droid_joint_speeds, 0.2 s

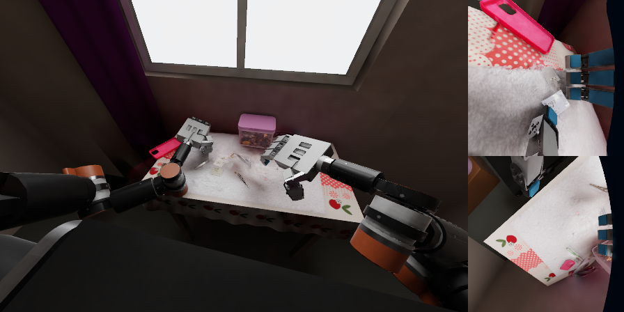R joints 156 -97 22 104 16 -74 -156, 471 -109 110, 9 -45 -89, -96 -28 4, 141, tips -102 -34 150, -164 -200 127, -134 -218 126, -105 -236 124. L joints -124 -77 -33 80 -123 51 -72, 675 295 14, 13 30 -95, 84 47 27, 36, tips -99 69 133, -100 116 136, -72 131 133, -43 140 126. Torso joints 350. Base. Head 12 46. Camera 126 13 553, 68 15 -72, 21 -98 0

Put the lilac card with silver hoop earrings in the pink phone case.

[0.00, 0.00, 0.00, 0.00, 0.00, 0.00, 0.00, 0.00, 0.000, 0.000, 0.000, 0.000, 0.000, 0.000, 0.000, 0.000, 0.000, 0.000, 0.000, 0.000, 0.01, -0.01, 0.00, -0.01, 0.03, 0.00, -0.02, 0.72, 0.002, 0.005, -0.003, 0.000, 0.000, 0.000, 0.000, 0.000, 0.000, 0.000, 0.000, 0.000, 0.000, 0.000, 0.000, 0.00, 0.00, 0.00]
